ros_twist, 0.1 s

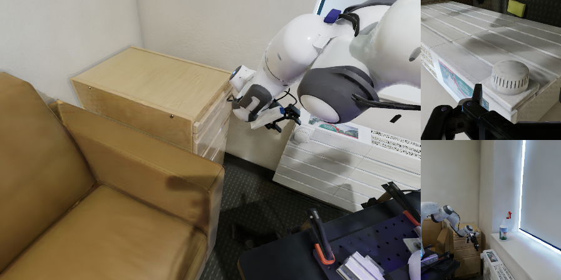R 611 -152 -113, -33 -69 -65, 47 47 -74, 88. Camera 59 421 483, 67 -26 -70, -32 -95 5

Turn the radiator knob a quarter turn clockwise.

twist: {linear: {x: -0.017, y: -0.103, z: -0.069}, angular: {x: 0.00, y: 0.00, z: 0.00}}
gripper: {position: 0.088}
